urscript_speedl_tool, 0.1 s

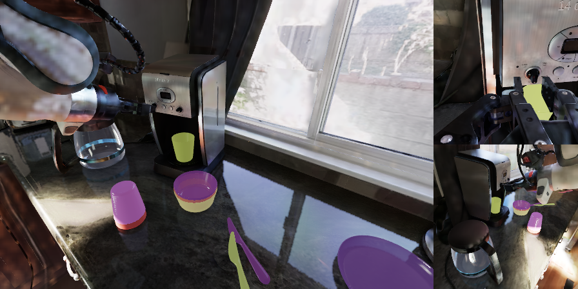R -194 185 563, 48 35 81, 86 -1 -51, 27. Camera 426, 0 47 88, 100 -1 0

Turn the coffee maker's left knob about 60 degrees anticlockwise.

speedl(in_tool([0.000, 0.000, 0.000, 0.00, 0.00, 0.00]), a=5)
rq_move(177)
